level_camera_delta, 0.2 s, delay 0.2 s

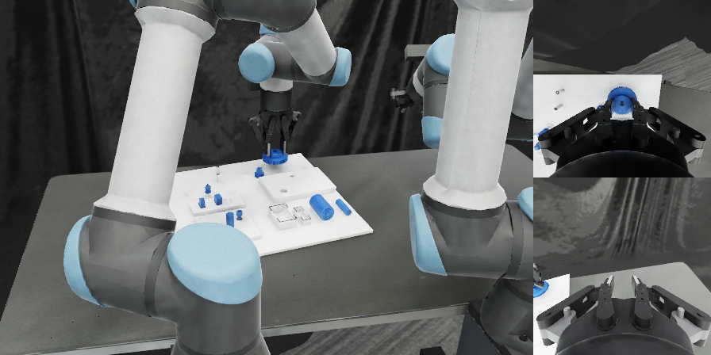R 331 471 1220, 2 64 77, 100 -1 -2, 34. L 23 600 1276, -1 100 0, 94 1 34, 31. Camera 661, 0 47 88, 100 0 0

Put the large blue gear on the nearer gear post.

R500500500500500500499 L477497491500500500469
